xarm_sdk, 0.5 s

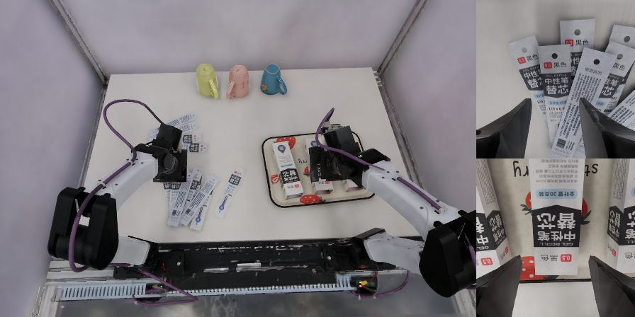R 244 -233 86, 48 2 -88, 4 -100 1, 72. L 259 248 54, 34 6 -94, -1 -100 -7, 48. Camera -115 39 907, 46 0 -89, -3 -100 -1
right.set_servo_cartesian([244.0, -232.7, 86.4, 179.6, -28.5, 2.8])
right.set_gripper_position(743)
left.set_servo_cartesian([259.2, 248.3, 54.2, -175.7, -19.8, -2.3])
left.set_gripper_position(497)

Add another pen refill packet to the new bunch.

right.set_servo_cartesian([244.1, -232.7, 86.4, 179.5, -28.5, 2.8])
right.set_gripper_position(745)
left.set_servo_cartesian([207.9, 237.2, 66.0, -181.7, -18.8, -9.6])
left.set_gripper_position(501)
